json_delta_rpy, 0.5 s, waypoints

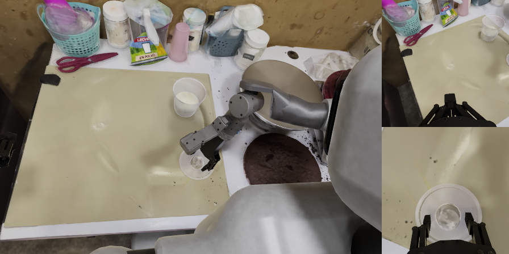R 312 25 28, -17 30 -94, 88 48 0, 57. L 260 435 277, 75 -32 -58, -39 -92 1, 0. Camera 19 206 725, 50 -20 -84, -10 -98 18

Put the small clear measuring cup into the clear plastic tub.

{"right": {"position": {"x": -0.1, "y": 0.1, "z": -3.1}, "grip": 0.78}, "left": {"position": {"x": -0.4, "y": -0.2, "z": 0.4}, "rotation": {"roll": 0.0, "pitch": -0.1, "yaw": 0.1}}}
